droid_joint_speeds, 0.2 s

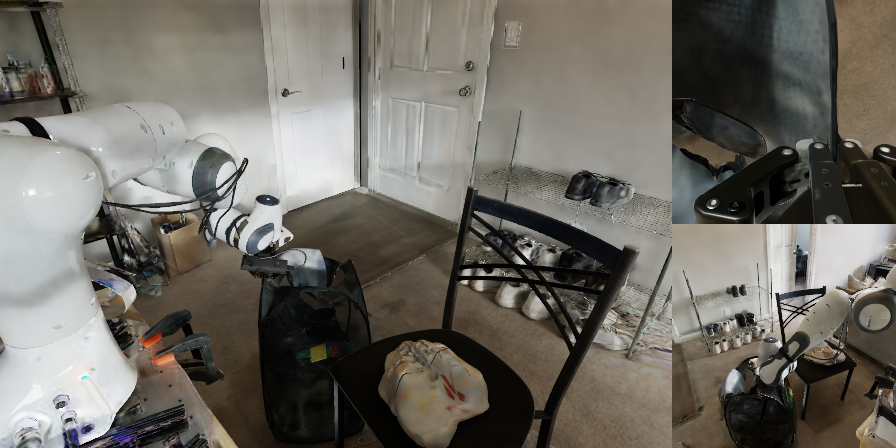R joints 30 90 9 -60 10 158 -28, 562 439 -197, 2 26 -97, -75 64 16, 5. Camera 8 -570 567, 59 67 -44, 74 -67 -3

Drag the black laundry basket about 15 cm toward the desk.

[-0.09, -0.31, 0.11, -0.73, -0.03, 0.36, -0.28, 1.00]
